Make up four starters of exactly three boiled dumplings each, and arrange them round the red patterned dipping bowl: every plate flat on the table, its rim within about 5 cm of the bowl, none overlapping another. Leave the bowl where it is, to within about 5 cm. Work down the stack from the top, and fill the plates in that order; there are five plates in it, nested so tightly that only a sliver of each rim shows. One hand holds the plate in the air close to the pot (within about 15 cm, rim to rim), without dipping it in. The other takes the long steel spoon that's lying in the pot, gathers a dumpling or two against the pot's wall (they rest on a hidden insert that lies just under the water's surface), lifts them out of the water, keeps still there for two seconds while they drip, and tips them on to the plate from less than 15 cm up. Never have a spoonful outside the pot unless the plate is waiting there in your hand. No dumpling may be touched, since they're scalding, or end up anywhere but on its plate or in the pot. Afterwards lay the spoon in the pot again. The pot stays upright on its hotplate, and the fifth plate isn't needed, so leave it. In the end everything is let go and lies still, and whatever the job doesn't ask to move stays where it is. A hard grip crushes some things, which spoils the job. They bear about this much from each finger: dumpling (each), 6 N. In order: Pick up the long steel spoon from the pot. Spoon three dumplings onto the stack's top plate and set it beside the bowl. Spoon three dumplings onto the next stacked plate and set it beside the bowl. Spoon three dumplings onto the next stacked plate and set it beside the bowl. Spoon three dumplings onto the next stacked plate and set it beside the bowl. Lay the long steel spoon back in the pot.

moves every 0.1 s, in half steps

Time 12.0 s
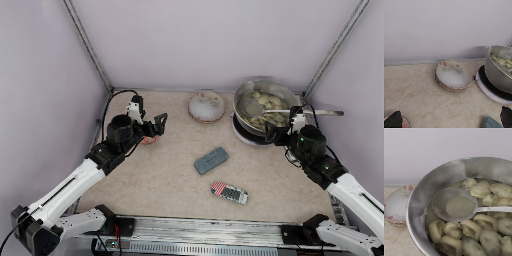C557 R583668364482533593598517513095 L469660371544527586589473463095

R510496492502502504460 L504506504496498498460
R521492481502506510460 L510512508492494494460
R542486462507510518474 L521522517485488489464
R562478447509516528500 L529528525479482483488
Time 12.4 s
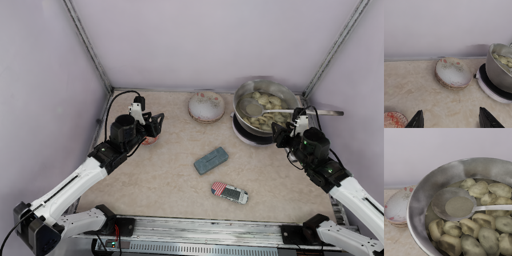C557 R586667361483531594597520511056 L471664372542531585589470466049

R562480451509516528500 L527520525481482483492
R566480451509518532500 L525512529479478479500
R566490455508518534500 L525508531479474475500
R558502461503516532500 L523506527481476477500
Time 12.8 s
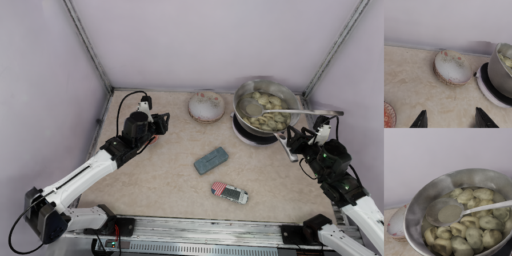C557 R597662353488522597594533504056 L476669376538539584589460478045

R561508475506518536500 L529518529477474475500
R562516491506518540500 L529526531473472473500
R570528509508522546500 L538530536469468471500
R569528521512522549500 L542534538467468469500
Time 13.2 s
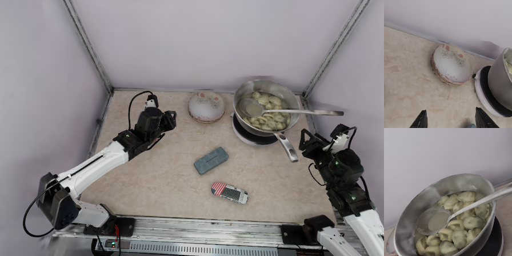C557 R608665351498518598587549493056 L481675381533547582586449495045

R563518527520520551500 L540538536465466470500
R561506527526518551500 L540540536465466470500
R563500529528518551500 L538540534465464470500
R565498529528518551500 L540542532465464470500
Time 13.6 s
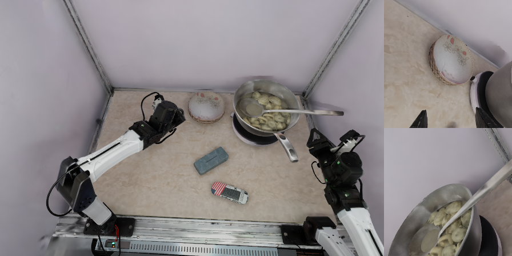C557 R620672354508513599573567485056 L488683388528557577577439517045

R560504539530520551500 L540544532463466472500
R556508545530520551500 L540544532463466472500
R541514560530518547500 L537542526465468474500
R535512568530520541500 L535542520465472476500
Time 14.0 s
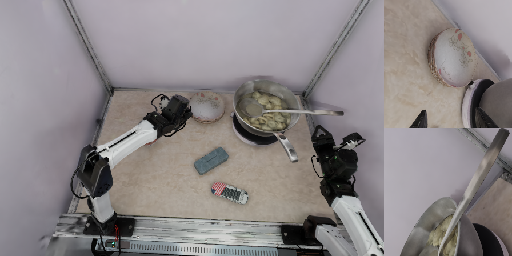C557 R627680363515511598555582482056 L495690394525566571565435539045

R527502565532518535500 L529536513469476479500
R527498565532520533500 L531534513471478479500
R523488557533520529500 L527532513473480481500
R520484553533520525500 L525530513473482483500
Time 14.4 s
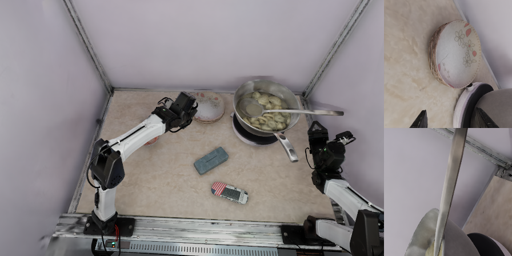C557 R631689373522512597540589480056 L500695398524572565554435553045

R516476545529518521500 L518526509477486485500
R516460535531516517500 L518524507477486487500
R513448529531512513500 L516522505479488487500
R513452523527510511500 L516518509481488489500
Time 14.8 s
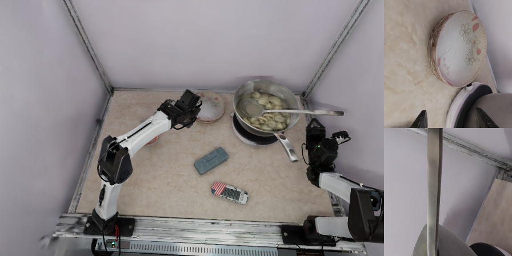C557 R632691378526508596533593483056 L504698399526576559547436562045

R509462520520508509500 L510520508484488491500
R507466518518508507500 L506518508484488493500
R507468516516506505500 L502514506488490495500
R505468512514506503500 L502512506488492495500
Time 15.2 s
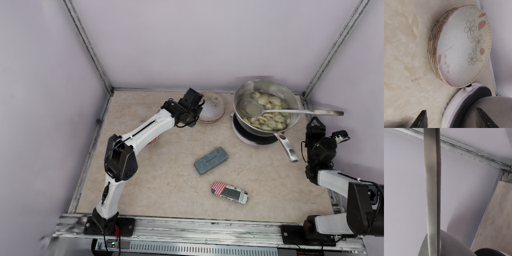C557 R633691380528506596530594485056 L506701400526579556541439567045

R504468508512504503500 L500512506488492495500
R504466506512504501500 L504512508488492493500
R502466506512504501500 L500510508490494494500
R502468506512504501500 L496508502492496498500
